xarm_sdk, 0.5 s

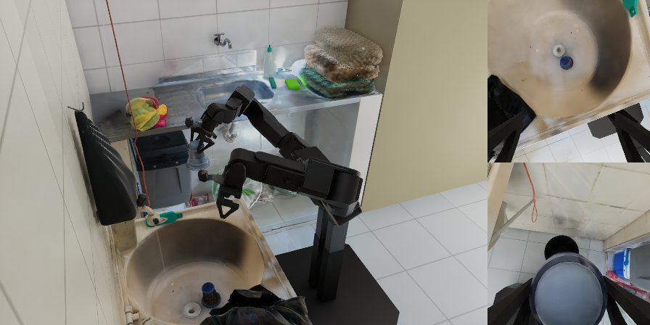R 549 -252 140, 57 10 -81, 18 -98 1, 68. L 571 253 233, 24 -10 -97, -39 -92 0, 99. Base. Camera 850 1246 1097, -27 -78 -56, -95 32 0
right.set_servo_cartesian([548.6, -252.1, 139.6, 179.2, -35.6, 10.8])
right.set_gripper_position(576)
left.set_servo_cartesian([571.4, 253.0, 233.4, -179.7, -15.2, -23.0])
left.set_gripper_position(843)
base.move(0.0, 0.0, 0.0)

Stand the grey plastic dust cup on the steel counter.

right.set_servo_cartesian([551.2, -306.9, 147.4, 178.7, -35.9, 5.0])
right.set_gripper_position(226)
left.set_servo_cartesian([571.6, 253.3, 236.0, -179.6, -15.0, -23.5])
